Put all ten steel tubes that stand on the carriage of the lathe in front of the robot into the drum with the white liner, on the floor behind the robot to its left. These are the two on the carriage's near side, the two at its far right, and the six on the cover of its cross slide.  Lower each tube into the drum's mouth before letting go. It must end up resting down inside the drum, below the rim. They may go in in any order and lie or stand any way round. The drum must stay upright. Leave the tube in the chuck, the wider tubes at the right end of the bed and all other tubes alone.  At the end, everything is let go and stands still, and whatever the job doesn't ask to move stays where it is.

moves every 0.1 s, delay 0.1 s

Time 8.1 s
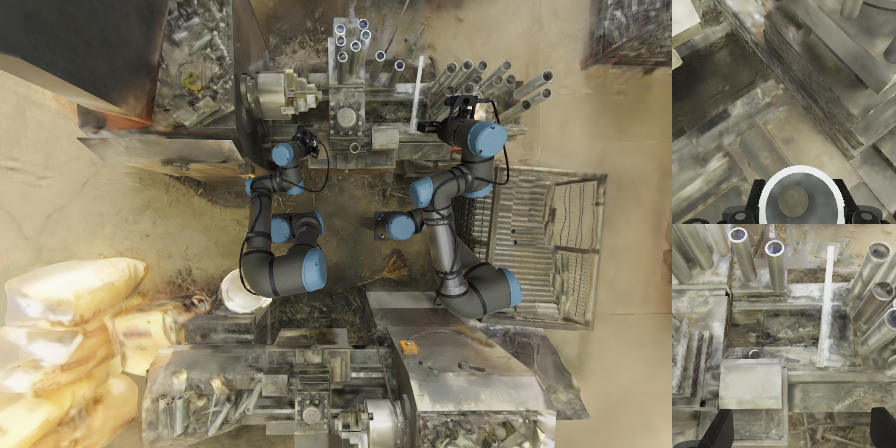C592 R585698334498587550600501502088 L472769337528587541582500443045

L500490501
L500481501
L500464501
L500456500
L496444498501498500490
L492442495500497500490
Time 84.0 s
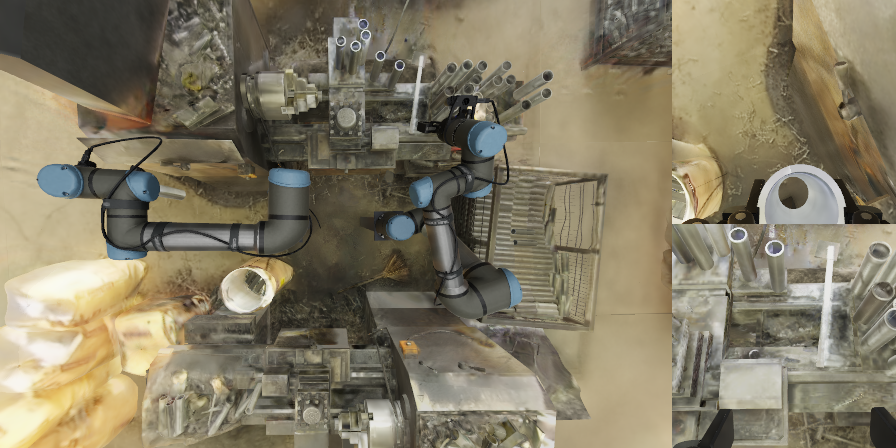C592 R585698334498587550600501502088 L325703272477597508532500595045

L438561426500482498490
L438577401500478497490
L446570410499481497490
L463574404500481497490
L474590384500478497490
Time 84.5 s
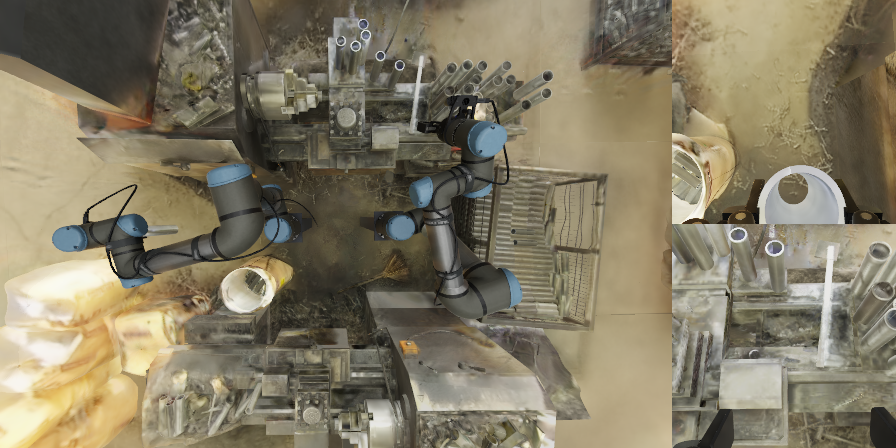C592 R585698334498587550600501502088 L297733233480598501502499600045

L480580396500480497490
L499581398500480497490
L515593387501477498490
L517583398501479498490
L531579411501481498490
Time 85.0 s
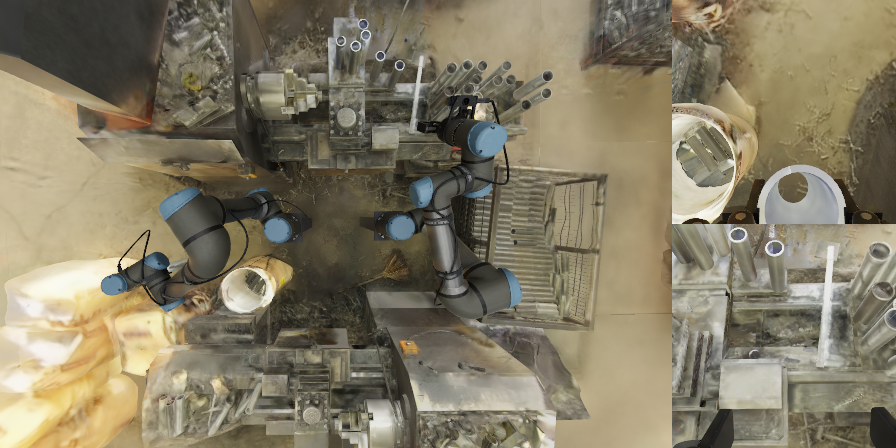C592 R585698334498587550600501502088 L296774181485599495467499594045

L547585408501479497490
L544576420501481497490
L550567436501483498490
L560570440501482498490
L584589428502477497490
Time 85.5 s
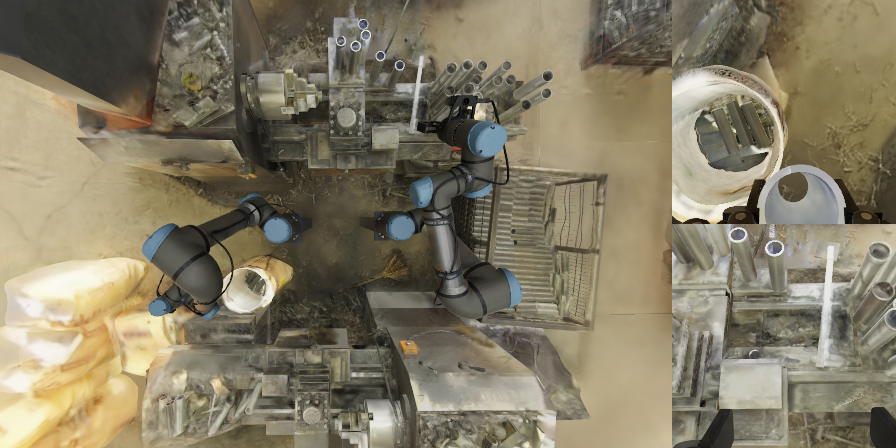C592 R585698334498587550600501502088 L315807147489599493442500581045

L576574448502480498490
L565558464501484498490
L549542478501488499490
L531526488500493499490
L513512496500496500490
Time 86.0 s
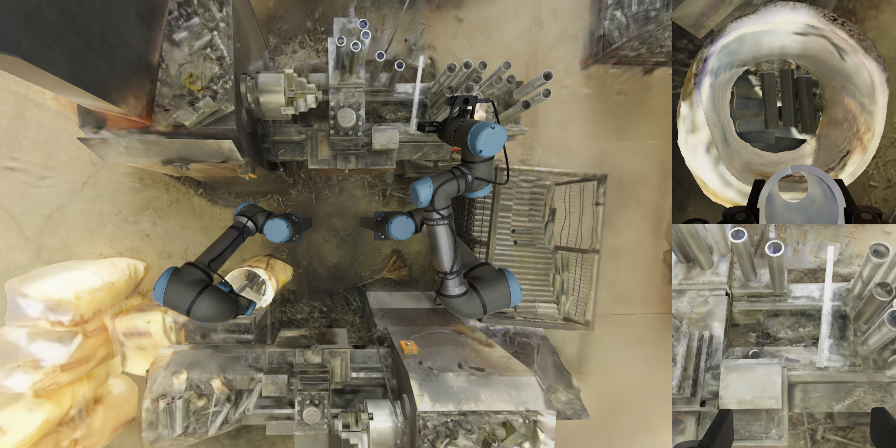C592 R585698334498587550600501502088 L346835127494600493422500563045

L503503499
hold
hold
hold
L499506498
L496520492
